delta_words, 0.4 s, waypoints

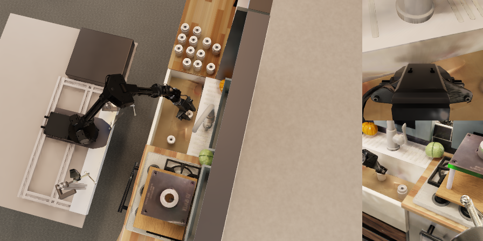R 32 1287 300, 53 77 -35, -50 -5 -87, 34. Camera 1241, 0 98 21, 100 0 0

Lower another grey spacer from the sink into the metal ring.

R left 4 up 69 near 9 tipright 1 close 34
